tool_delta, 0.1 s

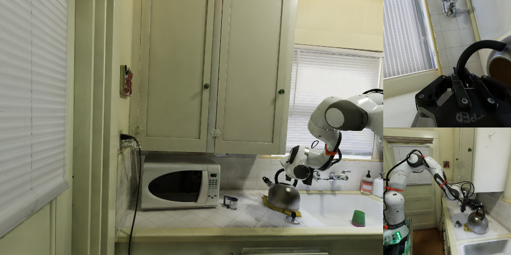R 647 305 1197, 31 22 93, -19 97 -16, 21. Camera 540, 0 5 100, 100 -6 0

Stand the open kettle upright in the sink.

R546448504504509501479
